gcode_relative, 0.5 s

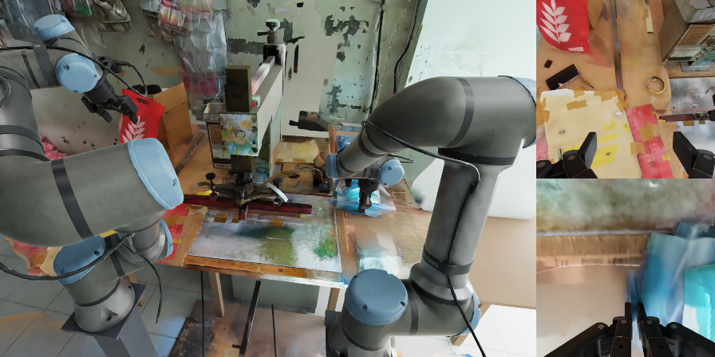R 500 -411 35, 6 1 -100, 100 0 6, 9. L 374 406 397, 45 -2 -89, -2 -100 1, 88. Camera -392 -178 740, 82 13 -55, 15 -99 0

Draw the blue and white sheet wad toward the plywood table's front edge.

T1 G91 G1 X-29.6 Y-1.4 Z-0.4 A-0.1 B0.0 C0.6 S0.0
